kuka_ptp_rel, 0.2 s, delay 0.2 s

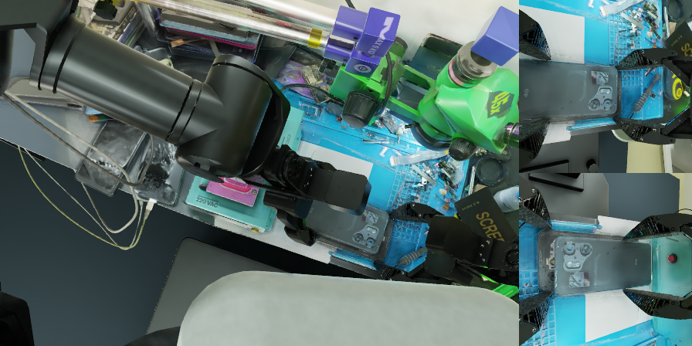R joints -4 -61 40 -124 -8 28 45, 269 -128 4, 1 60 -80, 100 -2 0, 80. L joints 97 143 65 -121 65 41 1, 279 -20 25, -1 -49 -87, -100 2 0, 75. Camera 151 55 838, 19 6 -98, 32 -95 0

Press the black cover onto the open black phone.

R: GRIP(66.3)
L: PTP_REL {A1 0.06, A2 -0.17, A3 -0.01, A4 -0.54, A5 0.18, A6 0.18, A7 0.49}
L: GRIP(59.8)
